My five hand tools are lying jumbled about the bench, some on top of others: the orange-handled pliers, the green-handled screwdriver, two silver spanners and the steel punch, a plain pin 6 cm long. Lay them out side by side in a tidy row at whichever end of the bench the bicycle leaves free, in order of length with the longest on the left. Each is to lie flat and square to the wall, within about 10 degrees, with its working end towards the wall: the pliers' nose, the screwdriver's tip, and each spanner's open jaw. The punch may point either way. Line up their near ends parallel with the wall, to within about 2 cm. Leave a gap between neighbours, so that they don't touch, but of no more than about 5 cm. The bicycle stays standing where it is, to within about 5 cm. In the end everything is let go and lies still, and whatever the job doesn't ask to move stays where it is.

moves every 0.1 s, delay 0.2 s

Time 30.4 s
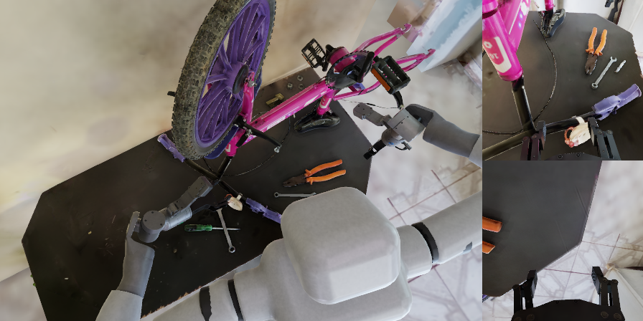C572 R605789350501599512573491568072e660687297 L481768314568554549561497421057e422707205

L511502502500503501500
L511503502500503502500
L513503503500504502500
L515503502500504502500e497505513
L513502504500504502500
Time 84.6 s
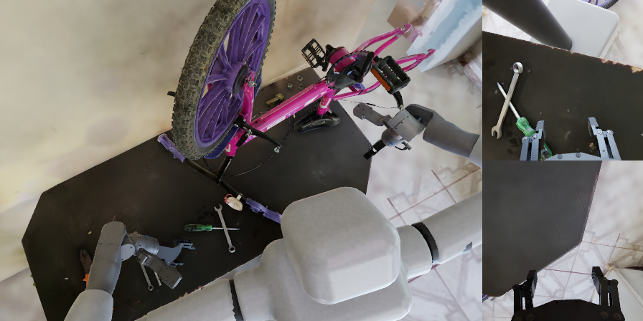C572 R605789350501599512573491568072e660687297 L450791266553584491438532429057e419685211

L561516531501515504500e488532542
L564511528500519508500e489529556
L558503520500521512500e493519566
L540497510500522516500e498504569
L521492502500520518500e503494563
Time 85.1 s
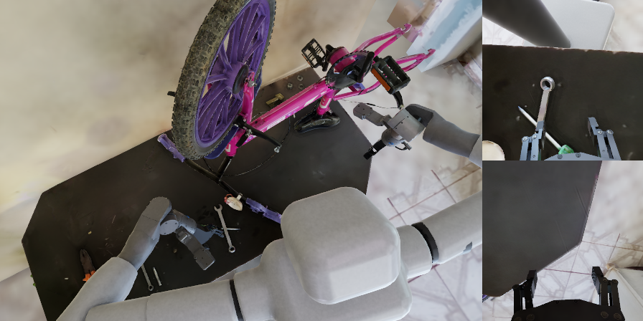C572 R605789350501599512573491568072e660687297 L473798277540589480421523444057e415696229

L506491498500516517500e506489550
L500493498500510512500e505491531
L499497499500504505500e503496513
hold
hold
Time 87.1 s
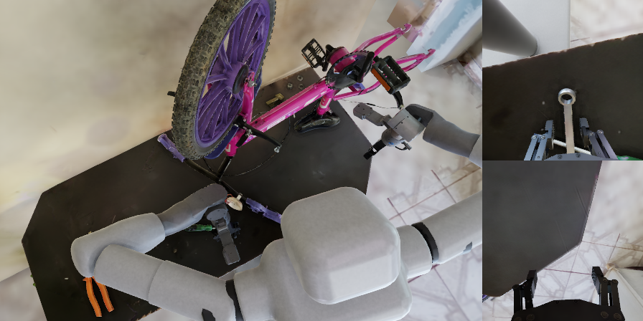C572 R605789350501599512573491568072e660687297 L482803279509596472405500468031e418696261

L499502499500500500488
L499501499500500500490
L499501499500500500491
L499501499499500500491
L499495499
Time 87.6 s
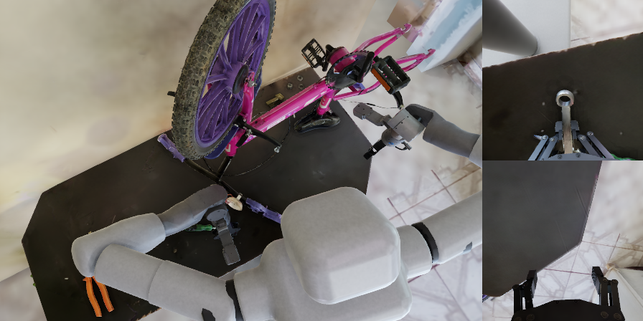C572 R605789350501599512573491568072e660687297 L482804279510596473405500468011e418696261

L499489499
L492479497
L484472495
L481470494
L481470493
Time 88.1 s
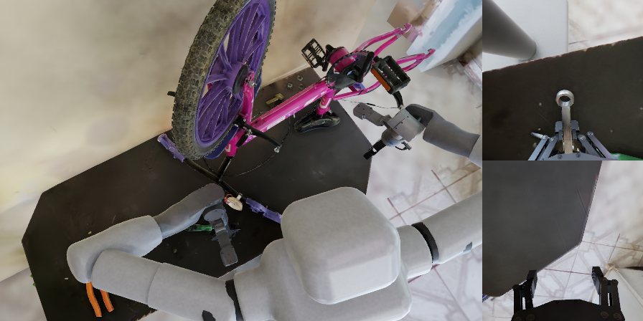C572 R605789350501599512573491568072e660687297 L480800278509595471405500468011e417694258

L488482496
L496494501
hold
hold
hold
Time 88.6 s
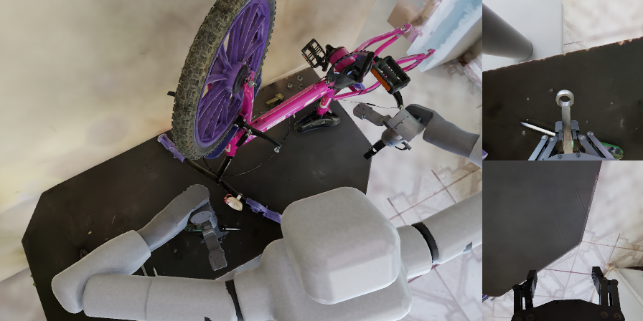C572 R605789350501599512573491568072e660687297 L473790275510595472405500468011e414690243

L499500503502500499491e499501493
L497502508506500495491e499504479
L492503513511500492491e499507461
L481503511513501491491e502507446
L468501501512501493491e507503437
L456500485508500497491e513498434
L450498469503500500491e519492437
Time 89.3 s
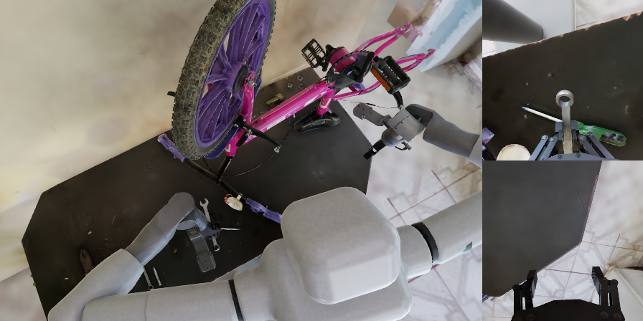C572 R605789350501599512573491568072e660687297 L468790280520597487405515473011e415692228

L452496460499500502491e521489445
L459495461497500503491e520488458
L474496472497499502491e514491475
L489498488e506496489
L497499497
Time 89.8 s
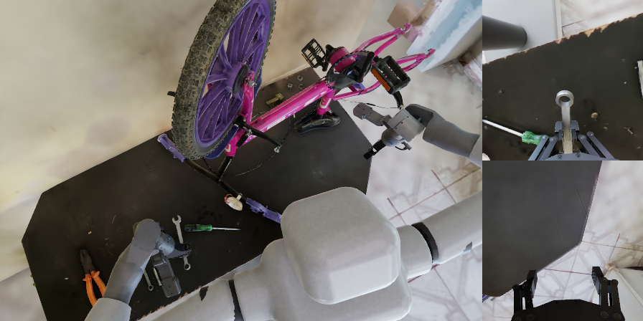C572 R605789350501599512573491568072e660687297 L446789265518598489404515475011e422689202

hold
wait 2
L494502500e500500499
L479508498500497502491e500499499
L460516492499493503491e500498500
L444521483497491504491e500497500
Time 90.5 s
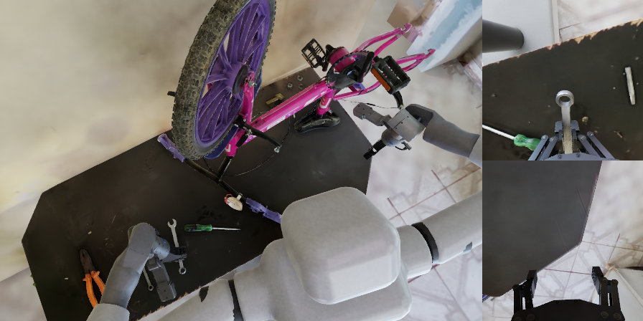C572 R605789350501599512573491568072e660687297 L443789263518598489404514474011e424688199

L435521473495490505491e500497500
L435519465494491506491e500497500
L442515461494492505491e500497500
L454510463494493503491e500497500
L471505474495495502491e500499500
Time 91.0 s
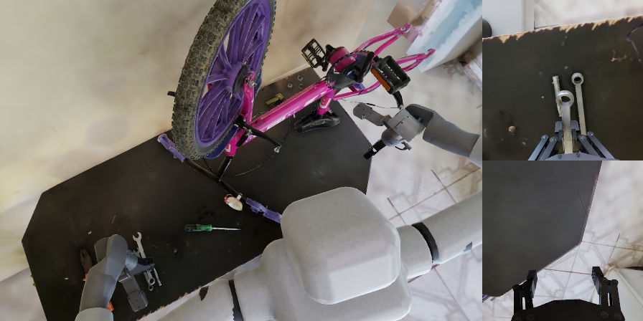C572 R605789350501599512573491568072e660687297 L414798253511598486408504461011e424687199

L489502488498498501491e500500500
L499501498
hold
hold
hold
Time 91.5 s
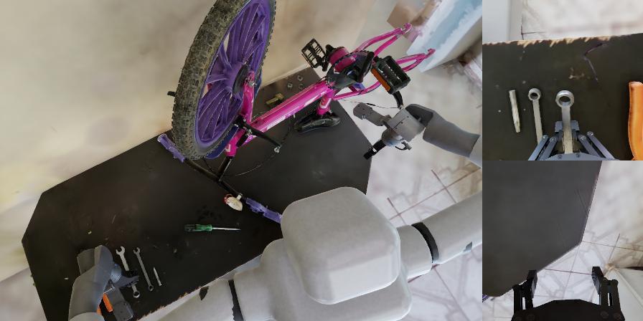C572 R605789350501599512573491568072e660687297 L404800245509598482410500456011e424686200

L498500502
L496500505
L497505504
L499510502e493496513
L501513500e493496514
L500513498
L500510499
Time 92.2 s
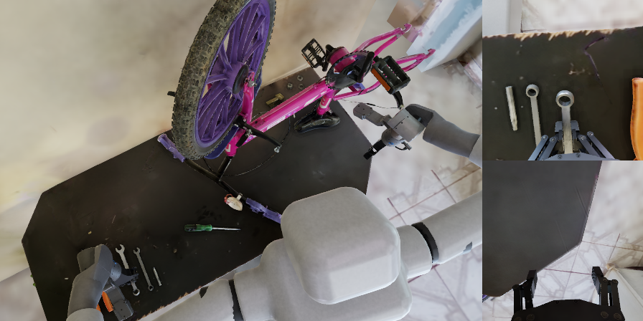C572 R605789350501599512573491568072e660687297 L403803246509598482410500456011e422686202

L501508499
L501503499499500500514
L501500499499500500507
L500500499499501500513
L498500498499501500508
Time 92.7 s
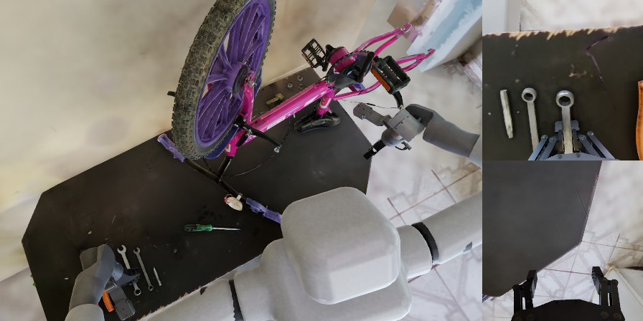C572 R605789350501599512573491568072e660687297 L403806246509598482410500456014e421686205

L499495498499500500506e500493501
L498489498e502490499
L499477499
L500468498
L499464501501500501533
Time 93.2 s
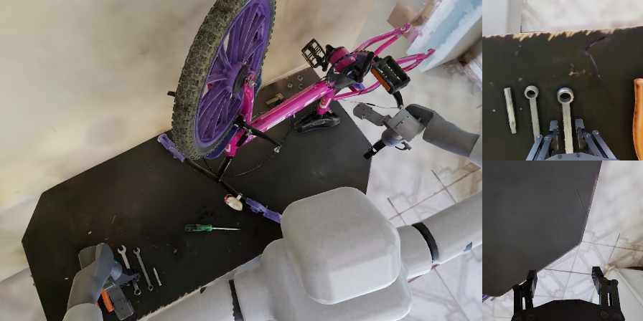C572 R605789350501599512573491568072e660687297 L403802246510598481410500456024e421684205

L499464503501500501533
L499479503501500500521e504482500
L499493499
hold
hold
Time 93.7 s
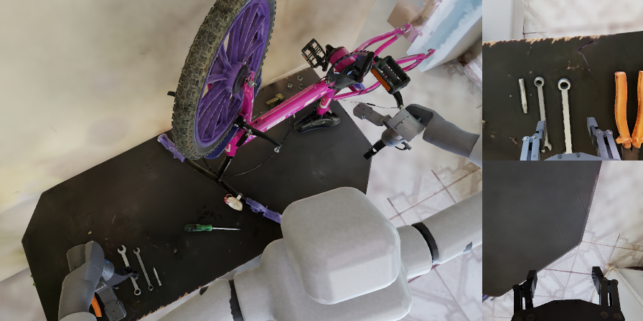C572 R605789350501599512573491568072e660687297 L403789246509598481410500456056e425677200

hold
L500501502e500500500
L501503510503500501500e499501501
L504506522506501502500e498502503
L507508533509502502500e496504505
L510509542511501502500e494506508
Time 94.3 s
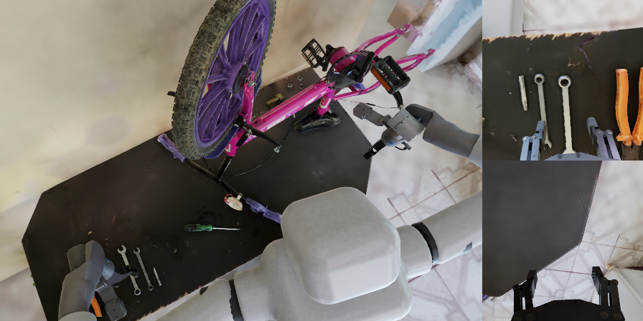C572 R605789350501599512573491568072e660687297 L403789249508598484410500456056e424677201

L512509550513500502500e494507509
L515508555514499503500e493508511
L517506559515496503500e493509512
L520503560516494502500e492510513
L522501559515492501500e492511514
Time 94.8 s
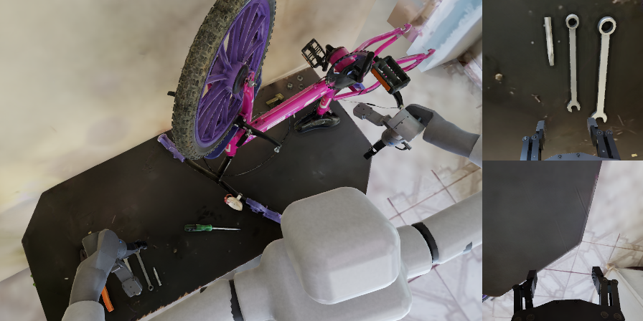C572 R605789350501599512573491568072e660687297 L408793273503600507411506455056e422680205

L524500554514489501500e492512515
L525499549512487500500e492512515
L526498541509485498500e493513516
L526498534507482497500e493513516
L528500524505481497500e494513516
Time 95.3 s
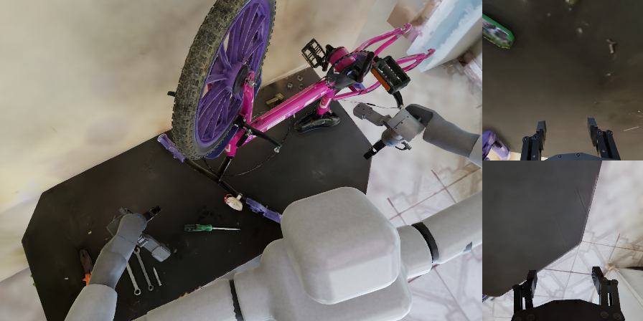C572 R605789350501599512573491568072e660687297 L418793300496595531422517439056e418685211

L530503514501481495500e495513516
L532505504498480494500e495514516
L532505497496480494500e496513515
L535506488493482493500e497513514
L535506483491483493500e498512514
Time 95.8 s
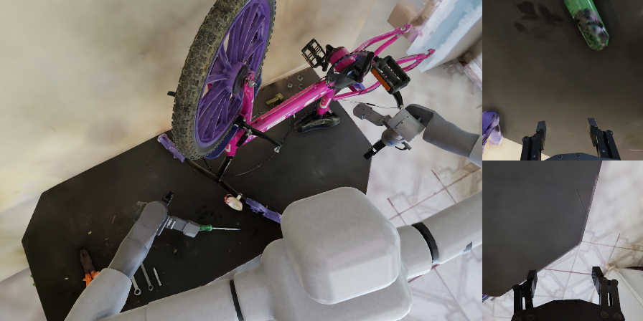C572 R605789350501599512573491568072e660687297 L429793308490594533449523417056e416691219

L535506479490484493500e498512513
L535504477489487493500e499511512
L533503477489489493500e499509510
L529501479491490494500e499508509
L524500482492492496500e500506506
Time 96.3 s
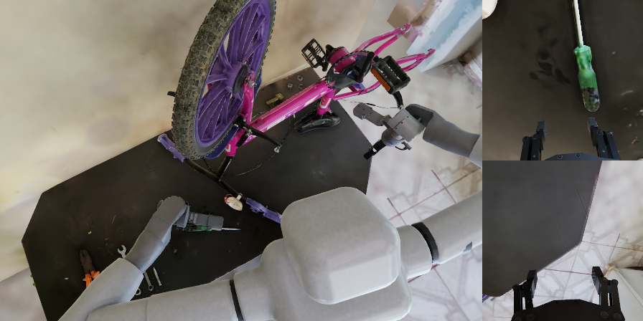C572 R605789350501599512573491568072e660687297 L445796298494599513480512403056e415697225

L519499486494495497500e500505505
L512499492497498498500e500503503
L505500496e500501501
L503500499
L502500500
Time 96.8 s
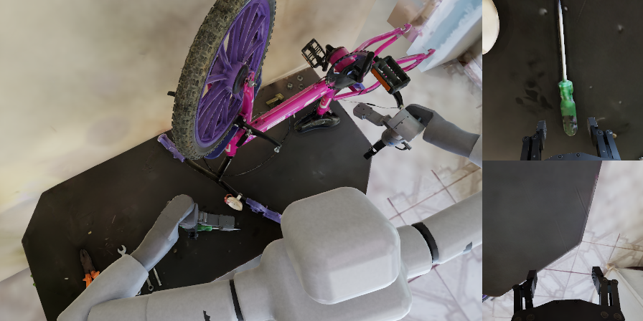C572 R605789350501599512573491568072e660687297 L455797290499600500493500400056e415700228

L502500500
L502500499
hold
hold
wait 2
L499506500500499499490
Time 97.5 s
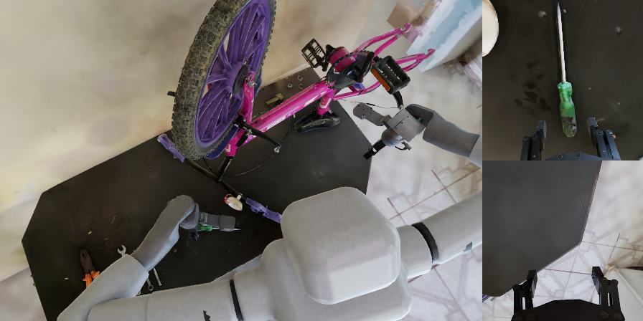C572 R605789350501599512573491568072e660687297 L455797290500600500493500400056e415700228

L498511499499498499490
L498513498499499500494
L500512499
L500511499
L499511499
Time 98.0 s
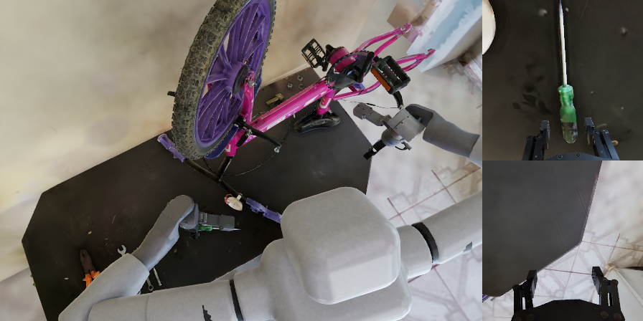C572 R605789350501599512573491568072e660687297 L455800290501600500494500400047e415701229

L499511499
L499511499
L500509499
L500507499
L499504499500500500474
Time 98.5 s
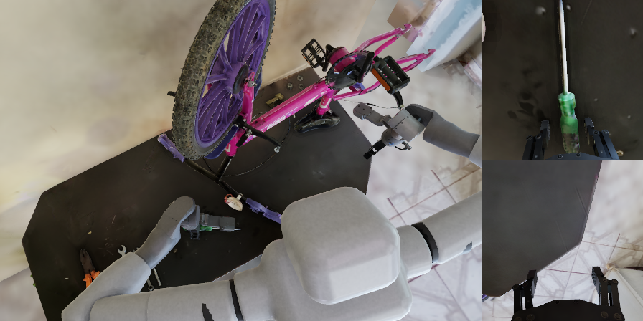C572 R605789350501599512573491568072e660687297 L455805290500600500495500400047e415703230

L499503499500500500474
L499503499500500500463
L499502499500500500477
L499501499500500500480
L499501499500500500479
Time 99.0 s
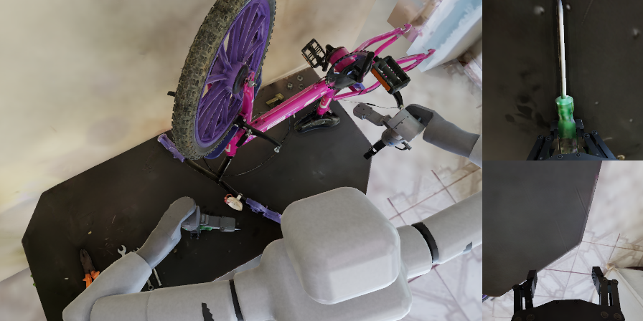C572 R605789350501599512573491568072e660687297 L455806289501600500495500400022e415704230

L499501499500500500479
L499495499
L499489499
L503481493
L507477486
L505485489
L501495498
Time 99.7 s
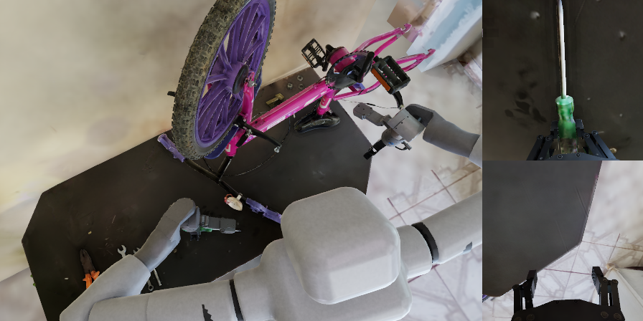C572 R605789350501599512573491568072e660687297 L456801287501600499495499400022e415701229

L498499502
L498499502
L498499501
hold
hold
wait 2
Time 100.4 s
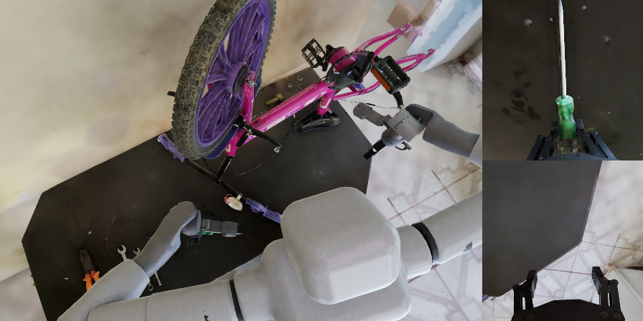C572 R605789350501599512573491568072e660687297 L457799285501600500495500400022e415699226

L499500500500499500490e500500500
L495501499499496500490e500498499
L489502498499491499490e500495496
L482503497499487499490e500492492
L476503495499483500490e501490490
L471503494499479500490e501488488
L465503493499476500490e502486486
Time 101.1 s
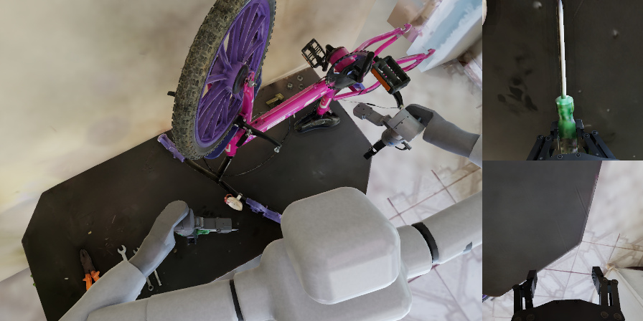C572 R605789350501599512573491568072e660687297 L452800284503600499509499400022e415697224

L458502492500472501490e503486483
L454501490501469502490e505486481
L450499486501467502490e506487479
L448498482501466502490e508489477
L446498479501464503490e509491477
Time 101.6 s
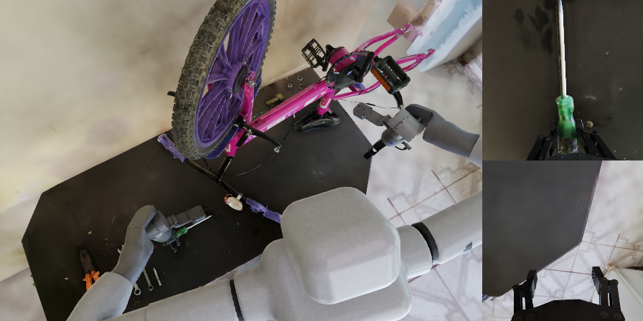C572 R605789350501599512573491568072e660687297 L434800281503600501555499416022e417690216

L448498474501463503490e510493477
L450497469500463503490e511494476
L454498464500464502490e512496476
L460498461500465501490e513498476
L466500458499467501490e513500477
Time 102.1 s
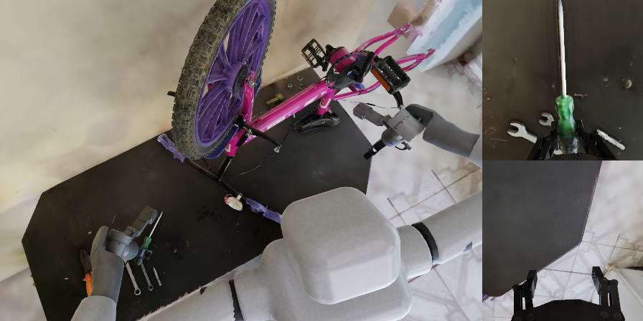C572 R605789350501599512573491568072e660687297 L409799269499600503594502467022e421686204

L473501460499469500490e513501480
L481502462499472499490e512502481
L486502464499475499490e512503483
L491503469499479498490e511503486
L494503474499484498490e509503489
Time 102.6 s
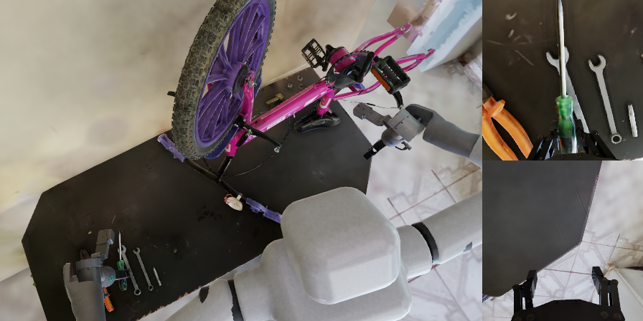C572 R605789350501599512573491568072e660687297 L395799249498600501597502522022e427686194

L497503481500488499490e507503492
L500502489500493499490e504501495
L500501495e501501498
hold
hold
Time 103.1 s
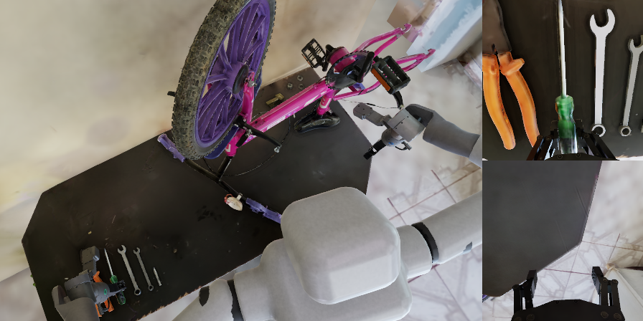C572 R605789350501599512573491568072e660687297 L393800240500600500590500543022e431687190

L502501499
L502501499
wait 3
L499505500
L498511499
L498513500
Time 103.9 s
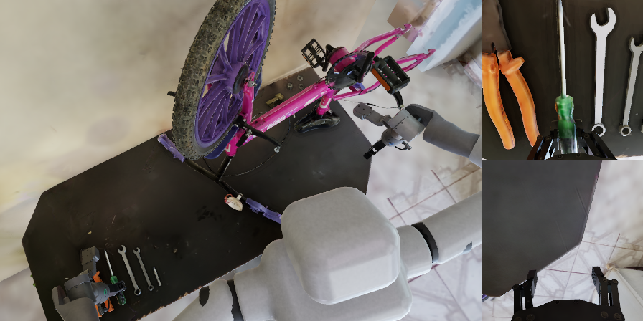C572 R605789350501599512573491568072e660687297 L393801240500600500590500544022e430687190

L499513500e491494512
L499509501e491492512
L499507497
L499503499499500501515
L500502499499500501515
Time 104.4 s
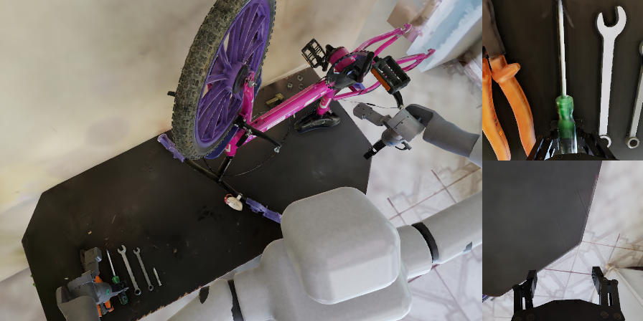C572 R605789350501599512573491568072e660687297 L392806240500600501590499544022e428686193

L500502500499500500513
L504503501500501499505
L504503502
L504503502
L505503502
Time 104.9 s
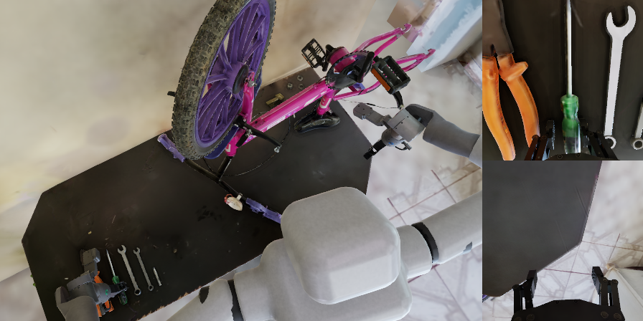C572 R605789350501599512573491568072e660687297 L391806239499600500589501545033e428686194

L505497502
L505491502
L501475501
L499464500e510480491
L498459502e510475493
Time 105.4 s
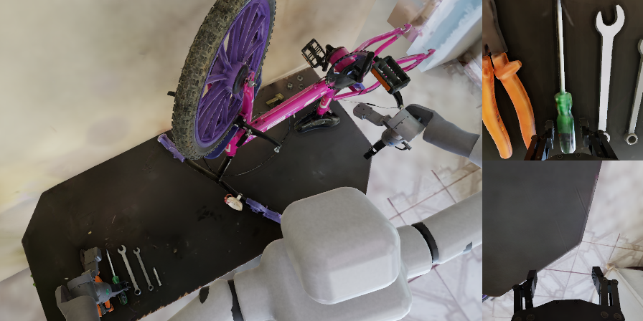C572 R605789350501599512573491568072e660687297 L393803239500600499590500544036e429685192

L499460499
L499460500500500500537
L499459501500500501537
L498475501500500501525e506481500
L499492501501500501507e501485504
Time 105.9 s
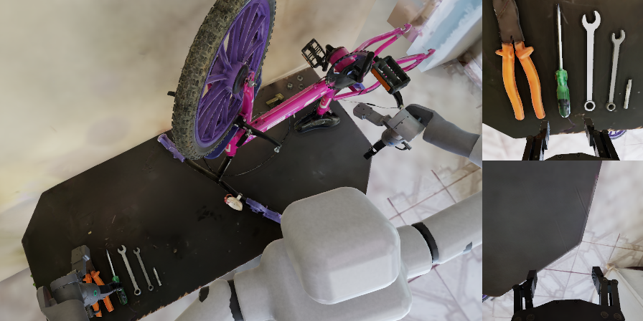C572 R605789350501599512573491568072e660687297 L393783239501600499590500544057e434677188

L499500497
hold
hold
hold
L483494522504502503500e492504507
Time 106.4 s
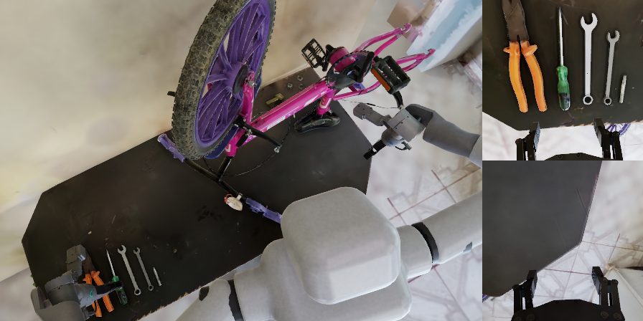C572 R605789350501599512573491568072e660687297 L392779239500600500590500544072e434673189

L452479569513505509500e477515521
L434463609521506513500e468523533
L448463597519505511500e474520530
L477480548510502505500e488510515
L494495511
hold
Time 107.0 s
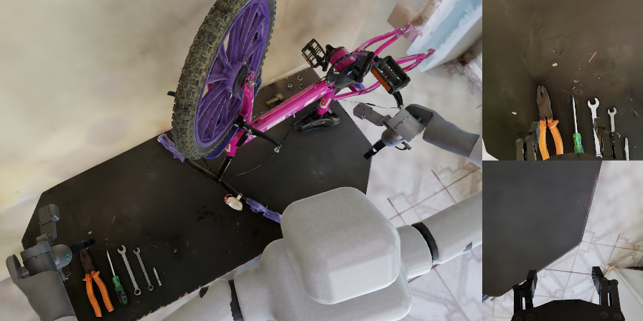C572 R605789350501599512573491568072e660687297 L372767273486596523592504538072e426679198

hold
hold
hold
hold
hold
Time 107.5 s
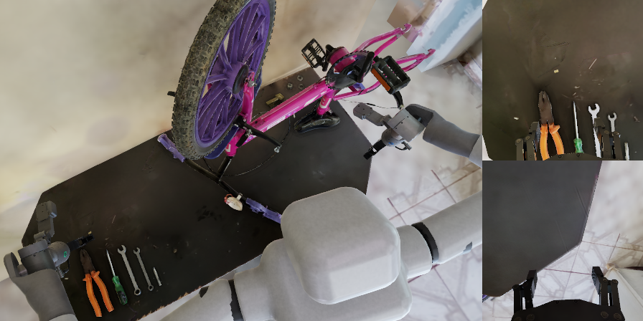C572 R605789350501599512573491568072e660687297 L371766275486596524592504538072e425679199

hold
hold
hold
hold
hold
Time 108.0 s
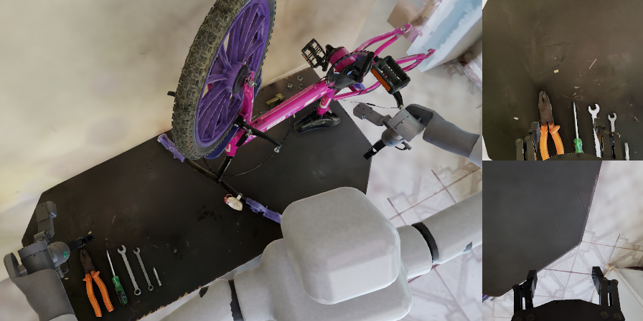C572 R605789350501599512573491568072e660687297 L371766275486596525592504538072e425679199

hold
hold
hold
hold
hold
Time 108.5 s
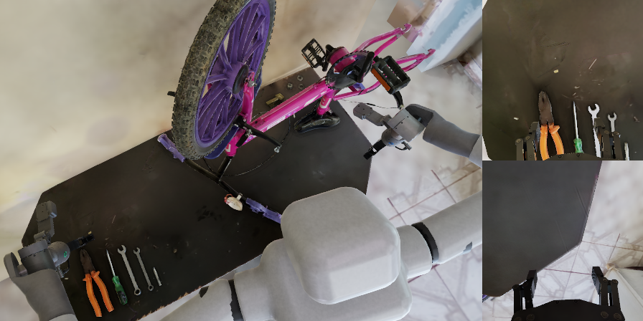C572 R605789350501599512573491568072e660687297 L371767275486596525592504538072e425680199

done
